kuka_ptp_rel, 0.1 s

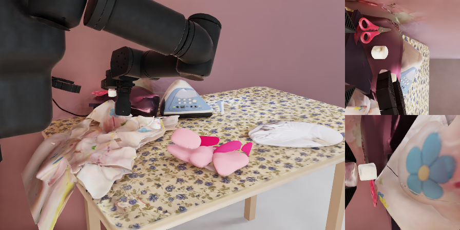R joints -69 -21 98 -103 100 -9 27, 396 253 154, 39 84 -37, -88 46 12, 33. L joints 78 23 29 -146 32 -2 -3, 279 316 160, 92 -13 -37, -14 -99 -1, 72. Camera -278 -807 455, 64 70 -32, 74 -68 0

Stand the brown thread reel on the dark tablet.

R: PTP_REL {A1 0.40, A2 1.63, A3 0.56, A4 1.61, A5 3.46, A6 0.25, A7 -1.18}
R: GRIP(0.0)
L: GRIP(73.7)
